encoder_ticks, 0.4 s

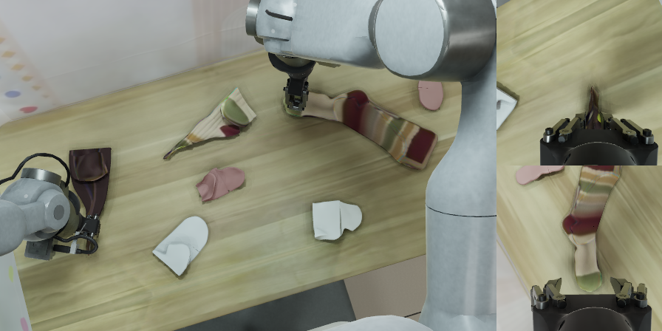R joints 54 78 -136 86 -76 37 17, 489 -232 107, -1 -17 -98, -87 49 -8, 77. L joints -40 -54 126 -101 52 -25 16, 353 238 14, -7 -5 -100, 40 91 -7, 23. Camera 143 -17 1210, 21 -6 -98, -28 -96 0
2660,2940,503,3029,1183,2475,2240,77,1591,1437,3477,894,2639,1762,2231,23

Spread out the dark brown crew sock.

2660,2940,503,3029,1183,2475,2240,78,1469,1457,3477,838,2594,1684,2244,0
